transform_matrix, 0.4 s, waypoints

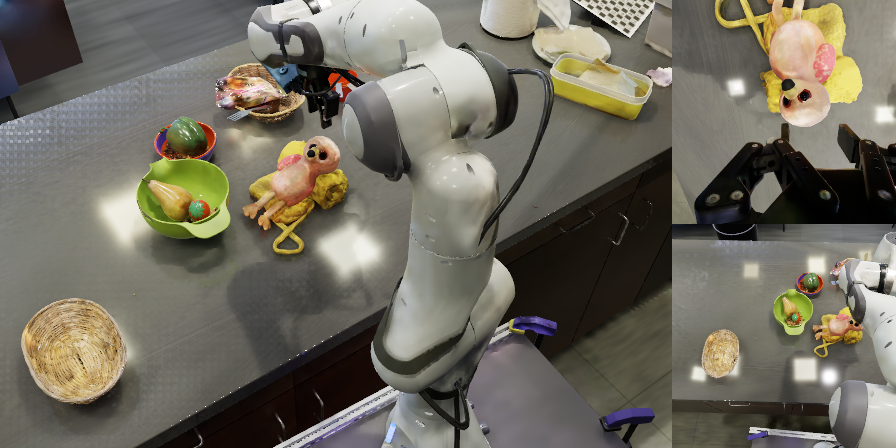R 561 -117 203, 0 -6 -100, 100 -5 0, 54. Camera -443 454 1118, 58 -35 -73, -52 -85 0
matrix: 0.045 0.999 -0.004 0.561 0.997 -0.046 -0.063 -0.117 -0.063 -0.002 -0.998 0.203; gripper: 0.054

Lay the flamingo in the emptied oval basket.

matrix: 0.047 0.999 -0.008 0.563 0.997 -0.048 -0.065 -0.124 -0.066 -0.005 -0.998 0.088; gripper: 0.088
